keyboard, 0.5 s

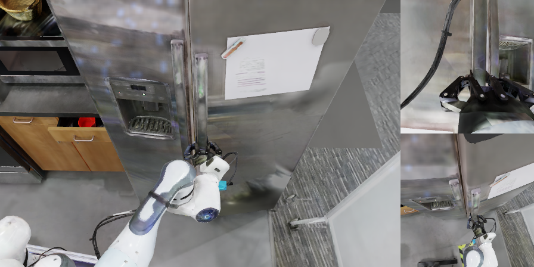R 5 1044 620, -5 33 94, -100 0 -5, 36. Camera 1327, 0 85 53, 100 0 0

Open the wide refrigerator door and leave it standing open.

> w1 x36
